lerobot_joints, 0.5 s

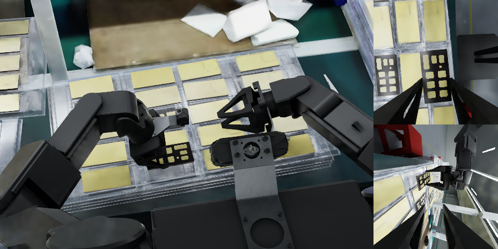R joints -38 30 48 -74 57 5 -61, 472 -60 125, -1 96 -27, 1 27 96, 35. L joints 47 -24 -53 71 49 -58 -65, 450 78 58, -2 -42 -91, -100 3 1, 54. Camera -355 150 1170, 62 -10 -78, -16 -99 0
{"right_j1.pos": -38.4, "right_j2.pos": 29.8, "right_j3.pos": 47.6, "right_j4.pos": -74.1, "right_j5.pos": 56.9, "right_j6.pos": 4.7, "right_j7.pos": -61.4, "right_grip.pos": 35, "left_j1.pos": 46.8, "left_j2.pos": -24.1, "left_j3.pos": -53.5, "left_j4.pos": 70.9, "left_j5.pos": 49.1, "left_j6.pos": -58.1, "left_j7.pos": -65.3, "left_grip.pos": 54}

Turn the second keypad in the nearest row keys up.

{"right_j1.pos": -38.4, "right_j2.pos": 29.8, "right_j3.pos": 47.4, "right_j4.pos": -74.6, "right_j5.pos": 56.9, "right_j6.pos": 4.7, "right_j7.pos": -61.4, "right_grip.pos": 36, "left_j1.pos": 45.0, "left_j2.pos": -23.4, "left_j3.pos": -53.5, "left_j4.pos": 69.6, "left_j5.pos": 45.8, "left_j6.pos": -58.2, "left_j7.pos": -62.3, "left_grip.pos": 42}
